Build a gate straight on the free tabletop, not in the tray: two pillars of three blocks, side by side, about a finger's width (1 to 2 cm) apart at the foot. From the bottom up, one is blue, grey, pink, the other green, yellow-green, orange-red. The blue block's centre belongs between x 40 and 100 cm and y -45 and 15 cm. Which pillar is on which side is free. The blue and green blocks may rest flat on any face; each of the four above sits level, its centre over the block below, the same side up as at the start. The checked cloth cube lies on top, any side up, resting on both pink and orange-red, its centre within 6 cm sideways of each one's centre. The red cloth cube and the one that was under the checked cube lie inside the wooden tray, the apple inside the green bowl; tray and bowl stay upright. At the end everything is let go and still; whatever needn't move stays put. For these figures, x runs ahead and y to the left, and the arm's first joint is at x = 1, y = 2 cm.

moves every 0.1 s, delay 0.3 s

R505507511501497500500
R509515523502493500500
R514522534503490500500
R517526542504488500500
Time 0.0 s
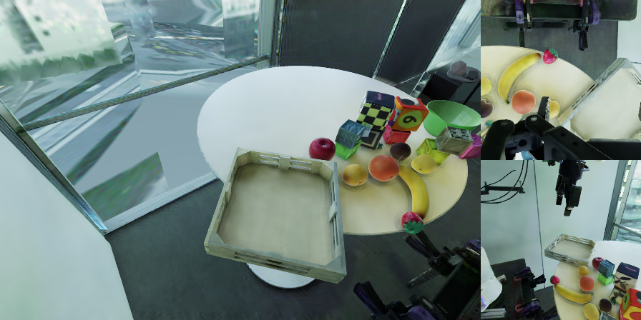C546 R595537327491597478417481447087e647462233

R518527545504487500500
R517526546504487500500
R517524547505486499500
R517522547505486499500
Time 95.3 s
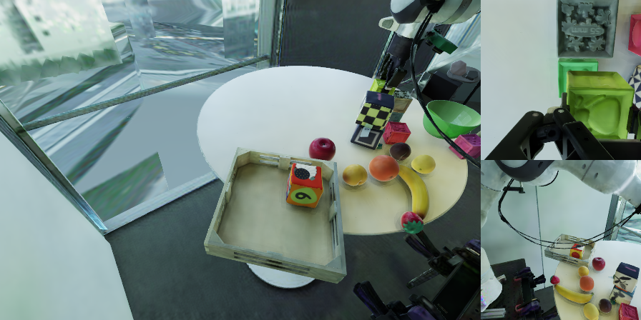C546 R618601429497600499480499402050e622498315

R504497508501499497490
R504495508501499497490
R505492508501499497490
R505491508501499497490
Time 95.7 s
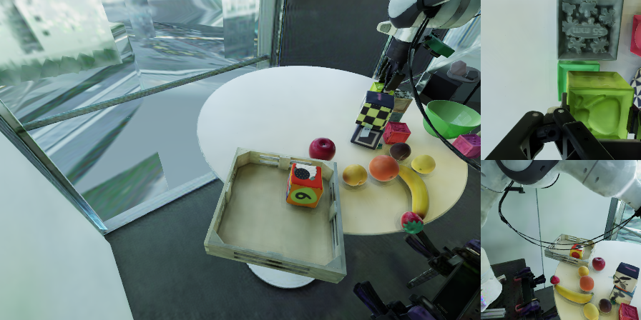C546 R618604429497600499480498402050e622499316

R505491507501500497490
R505491507501500497490
R504493506
R503495503
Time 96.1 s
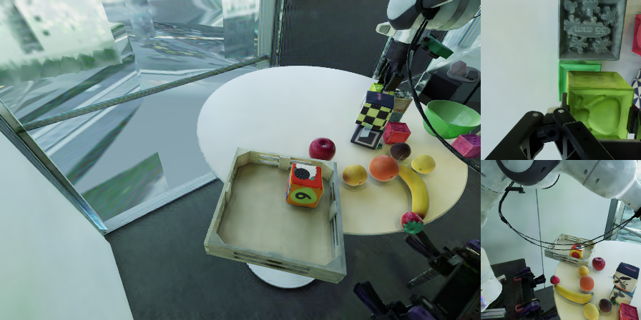C546 R618604429497600499481499402050e622500316

R501498500
R500500498
R500501497
R500500497
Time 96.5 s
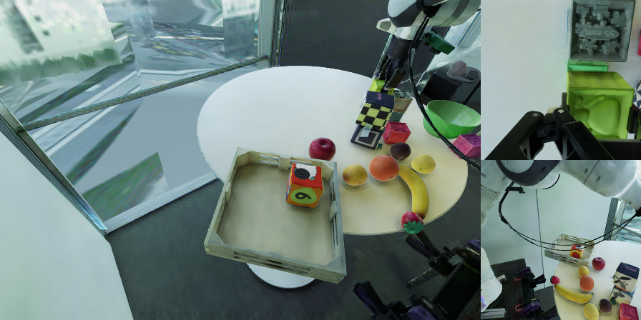C546 R619602431499600501482501402050e622500317

R500499498
hold
hold
hold
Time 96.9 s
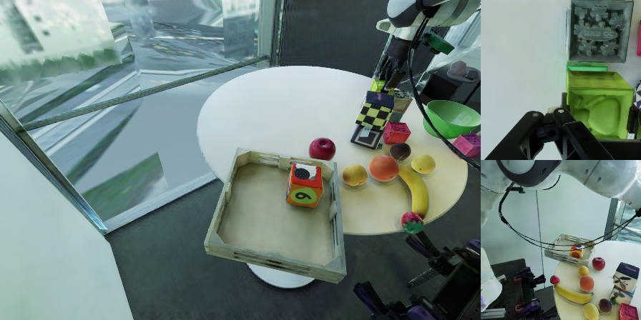C546 R619602431500600500481500402050e622500317

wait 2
R499504499
R498509499
R498509500
R499511500
R500512501
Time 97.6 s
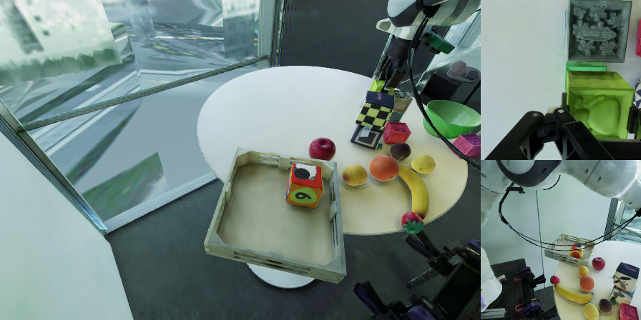C546 R619602431500600500481500402050e622501317

R500512502
R499512503
R499510504
R499509505
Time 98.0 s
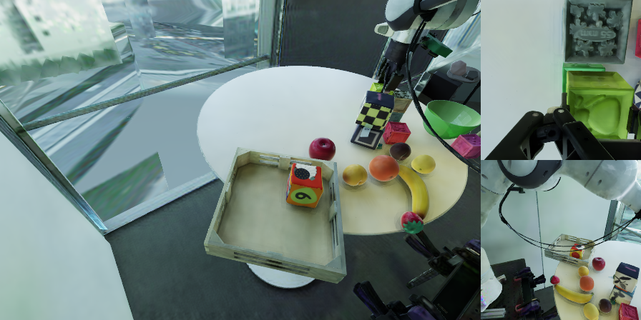C546 R619605430500600498481498402050e622501317

R499508506
R499507506
R499505506
R499504506
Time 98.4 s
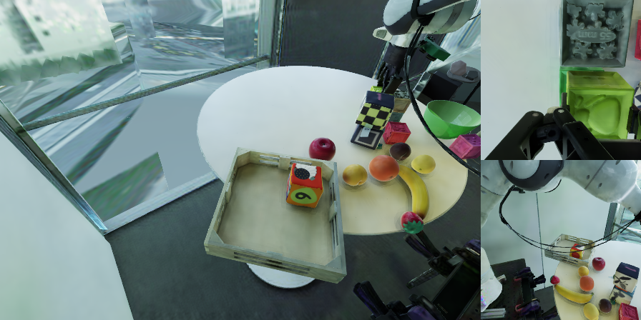C546 R619607429500600497481497402050e622502318

R499503506
R499503506
R500503504
R500502502
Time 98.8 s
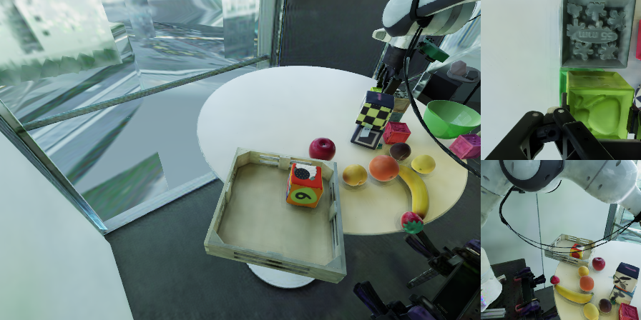C546 R619608430500600497481498402050e622503318

hold
hold
hold
R499500498
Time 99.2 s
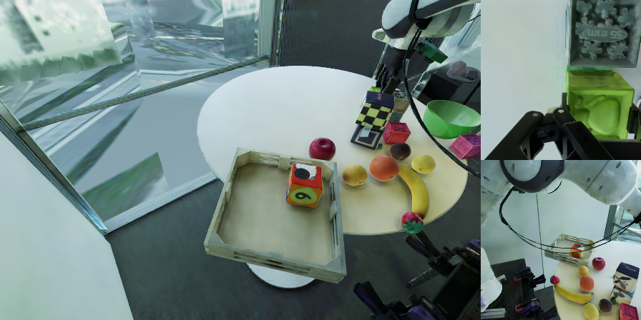C546 R619609431500600500481500402050e622503318

R499500498
R499500498
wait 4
R499498499
R499498499500500500538
R500498499500500500538
R500498499500500500538
R500498499500500500529
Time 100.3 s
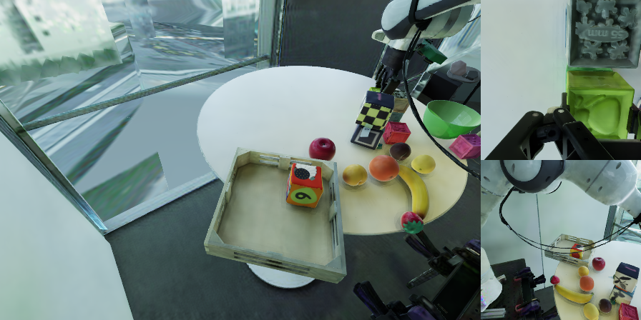C546 R619609431500600500481500402050e622503318

R500499499500500500519
R500500498499500500509
hold
hold
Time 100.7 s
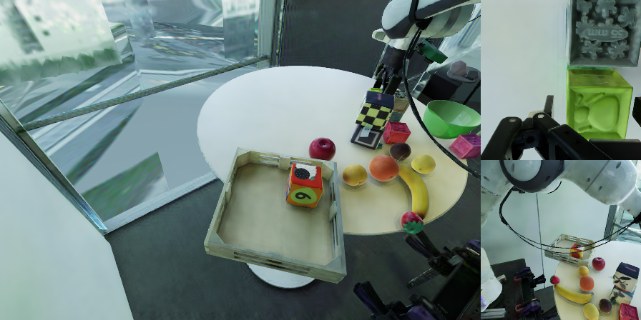C546 R618609431500600500481500402083e622503318

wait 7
R500486500
R500471500
R502453496
R504440492
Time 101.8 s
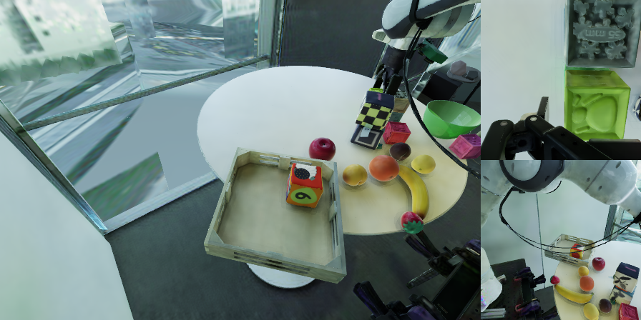C546 R619609431500600499481499402088e622502318

R508442484501499499500
R511450476
R515467465
R517480457499497497500
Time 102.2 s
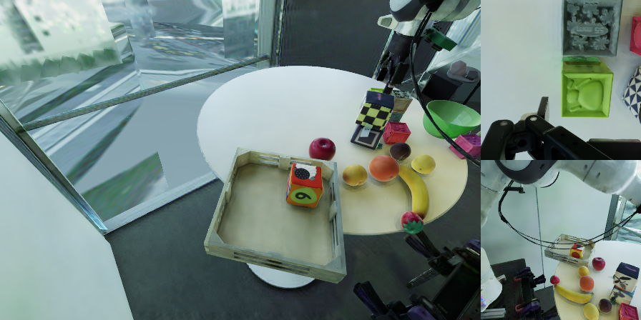C546 R618597430498600499480499402088e623498315

R518494453499497497500
R518503453500496497500
R518513456502496498500
R517519459503496498500
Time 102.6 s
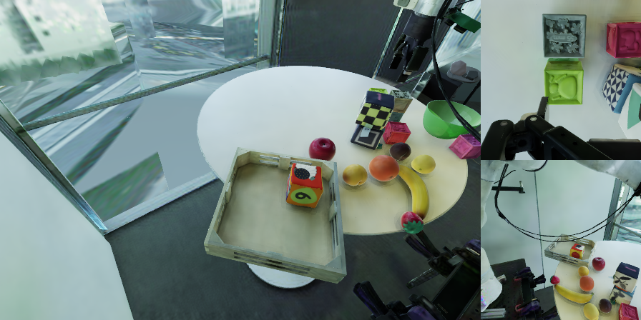C546 R620586422498600498479498402088e624488308

R516526464503496498500
R515530469503496497500
R513532477503496497500
R511530485504496497500
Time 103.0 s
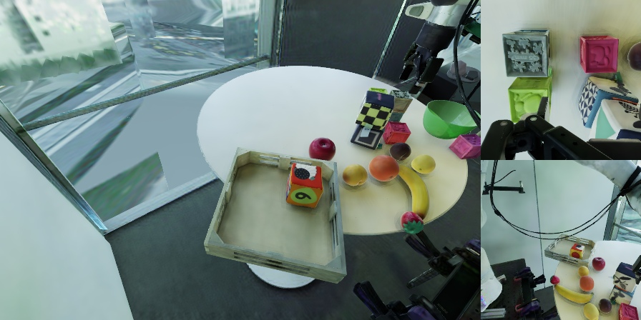C546 R623590409497600497480496402088e625480300

R509525491504496497500
R507515497504496498500
R506512501503496498500
R505510505503496498500
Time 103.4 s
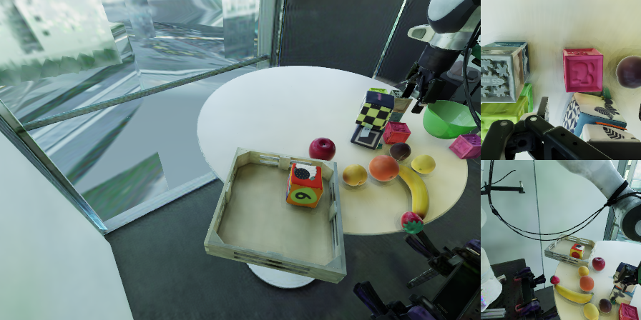C546 R626600401498600496480496402088e625478298

R505511506504496498500
R505512508504497498500
R504513508503497498500
R504514508503497499500
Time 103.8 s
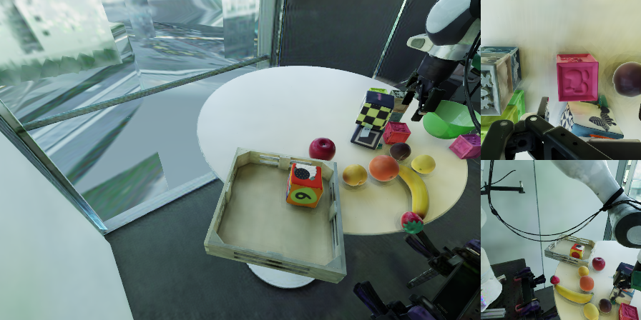C546 R626603399498600496481496402088e625478298

R503514509503497499500
R503513510503497499500
R503510510503497499500
R502507511504497499500
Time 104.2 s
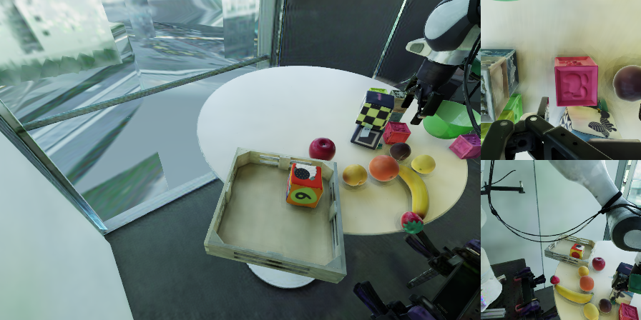C546 R627606398499600497481496402088e625479299

R502505511504497499500
R502504510504497499500
R502503510503497499500
R502503510503497499500
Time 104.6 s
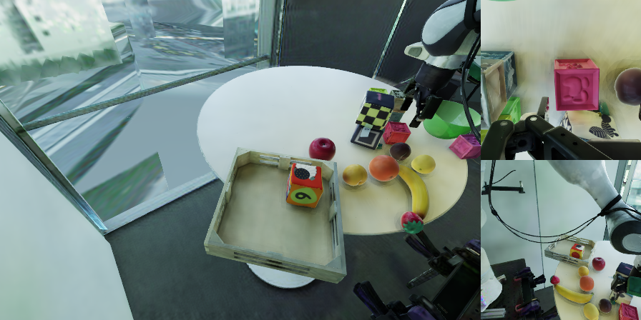C546 R627608398499600497481497402088e625479299

R502503508502497499500
R502503506
R501502504
R501501504
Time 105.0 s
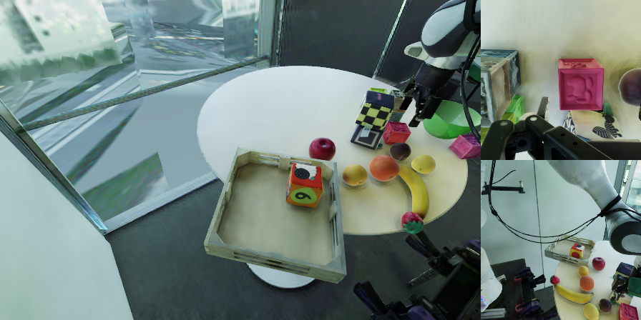C546 R627608399499600499482498402088e625480300

R501499503
R501499503
R501499502
hold
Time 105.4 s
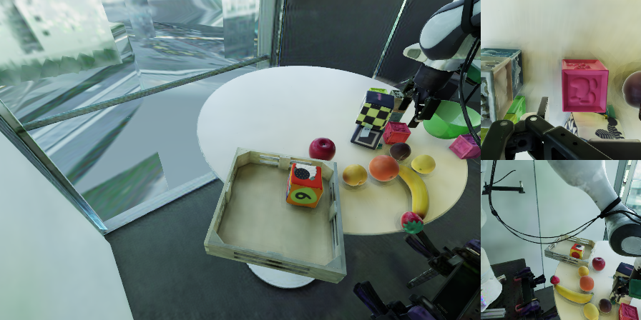C546 R627609400500600499484499401088e625480300

hold
hold
hold
hold
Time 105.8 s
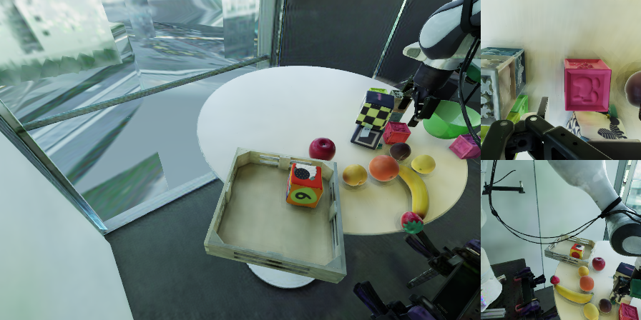C546 R627609401500600500484500401088e625480300

hold
R500506499500499500484
R500513499500498500484
R500522499500498500488
R500526501
R499523502
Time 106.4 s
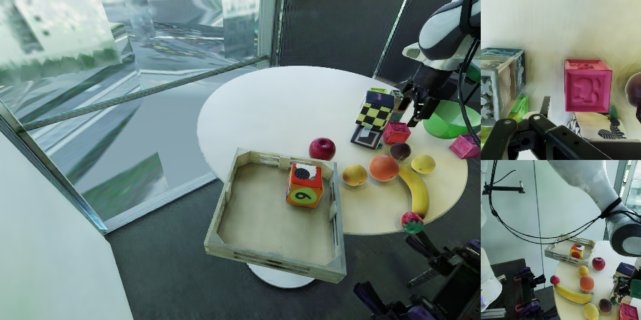C546 R628610400500600500484500401079e625481301

R499520503
R498517504
R498514504
R498512504
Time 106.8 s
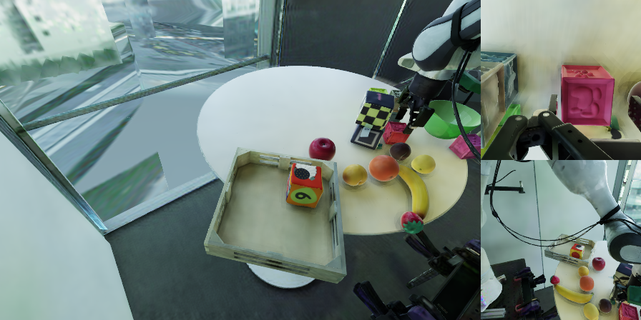C546 R628616399501600498486498401072e624483303

R498510504502499502500
R498510504502500503500
R498510504502500503500
R498509504502500503500
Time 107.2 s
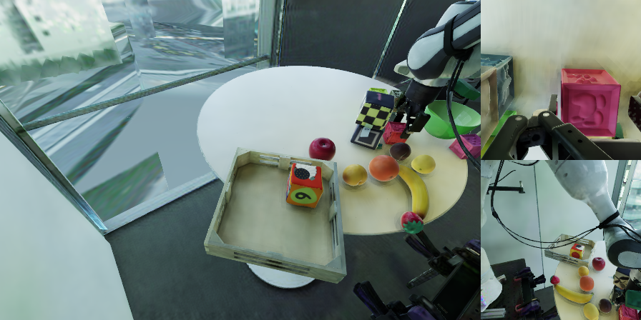C546 R628620399502600498486498401072e624485305

R497508504502500503500
R497505504502500503500
R496503504502500503500
R496501504502501503500
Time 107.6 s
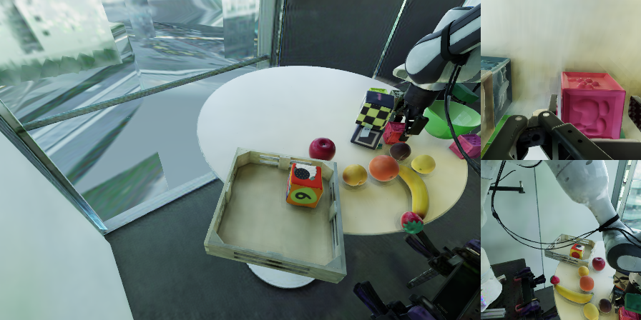C546 R628623399502600498487498401072e624486307

R496501504502501503500
R496501503502501503500
R498501502
hold
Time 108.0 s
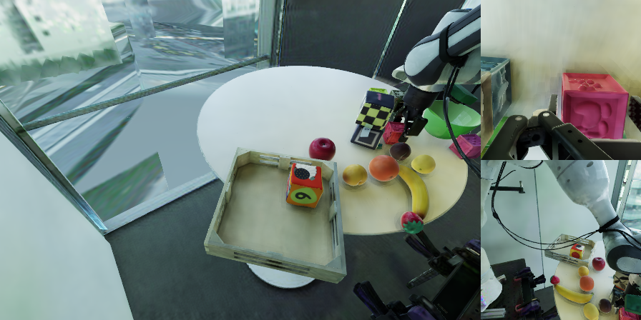C546 R628624400502600498487498401072e624487307

hold
hold
hold
hold
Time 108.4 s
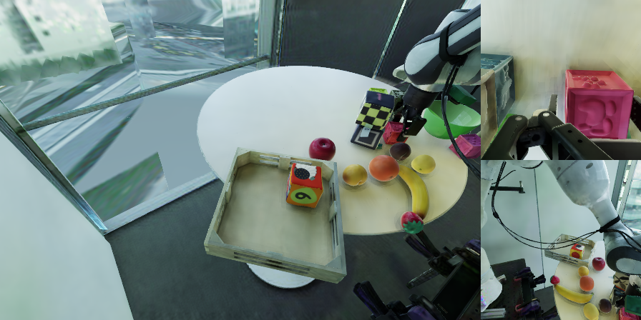C546 R628624401499600500486500401072e624487307

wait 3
R500500499500500499460
R500500499500500499460
R500500499500500499460
R500500499500500499460
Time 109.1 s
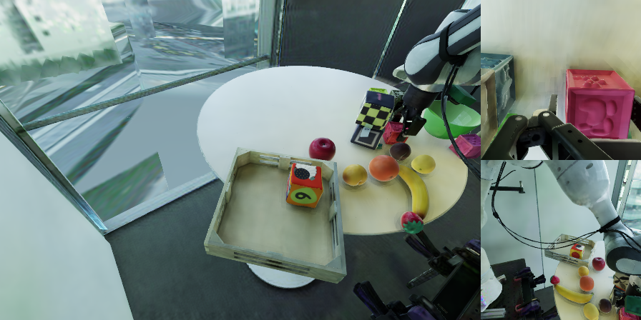C546 R628624401499600500486500401070e624487307

R500500498499500499460
R500500498499500499460
R500500498499500499460
hold
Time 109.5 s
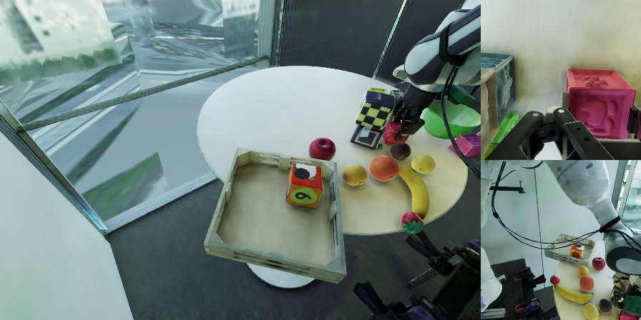C546 R628624401499600500486500401050e624487307

hold
hold
hold
hold
hold
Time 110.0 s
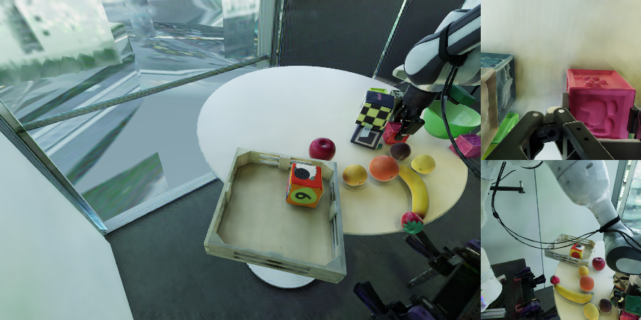C546 R628624401499600500486500401050e624487307

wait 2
R501491498
R501482498
R501466499
R500451502
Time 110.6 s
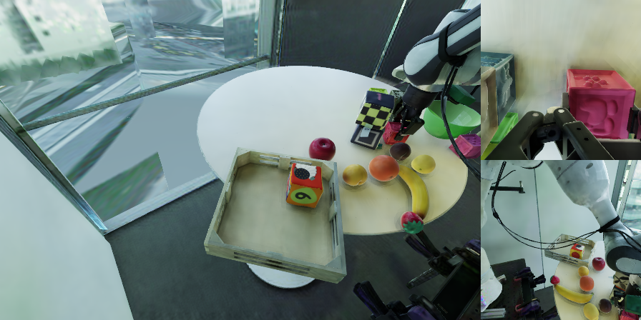C546 R627624401500600500486500401050e624487307

R500435503
R500424503
R500419503
R500418503
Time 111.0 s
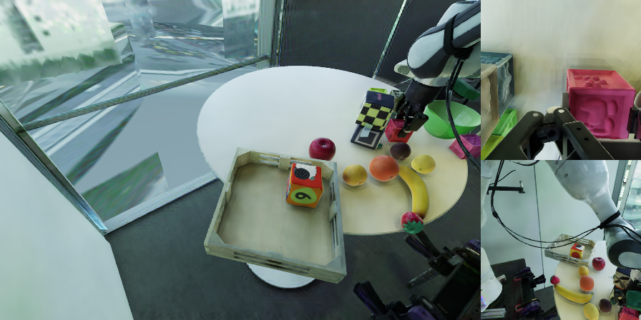C546 R628618400501600498486498401050e624484304

R499422508
R497426513
R494440524502501501490
R492453533
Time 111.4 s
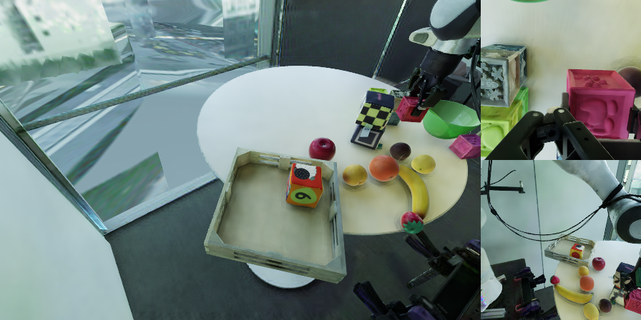C546 R627597400500600498486498401050e626477296

R490472542502502500490
R489486549
R487501554501502500490
R486510557
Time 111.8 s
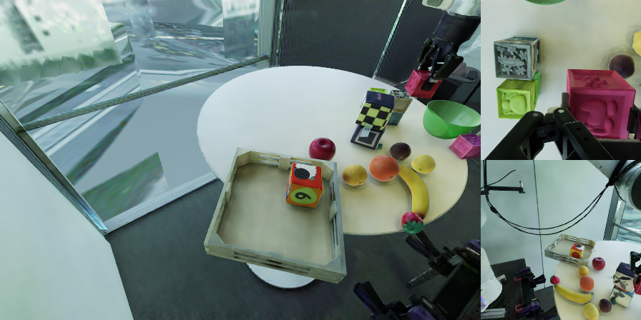C546 R626579404500600499485499401050e627474292

R488510546
R488512543500502502490
R488510539501502503490
R489508537501502503490
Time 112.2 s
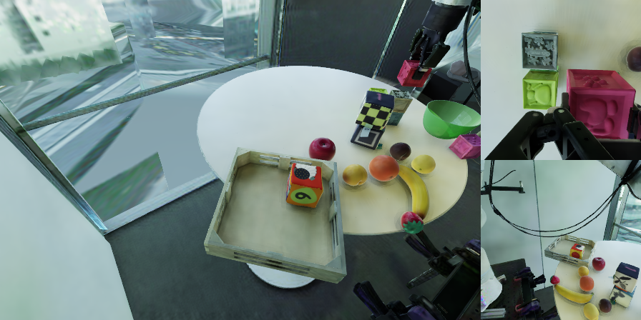C546 R623579414502600499484499401050e625479299

R491504530501501504490
R492505527501501504490
R493505524501501504490
R493505522502501504490
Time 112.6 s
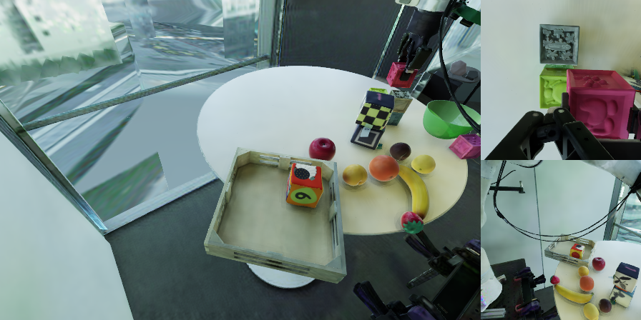C546 R621583422503600498482499402050e623487307

R493504520502501504490
R493504519502501505490
R493503519502501505490
R494503519502501505490
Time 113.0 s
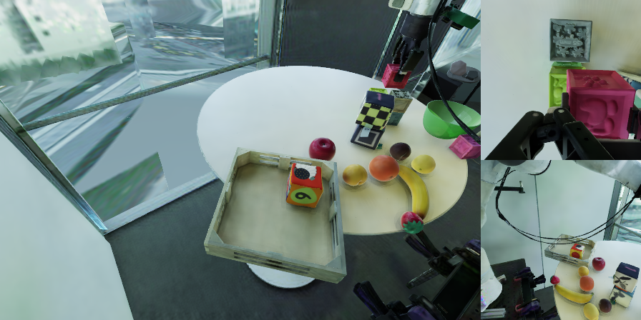C546 R621586425504600498482499402050e622491310

R494502518502501505490
R494500516501501504490
R495498514501501504490
R495496513501500505490
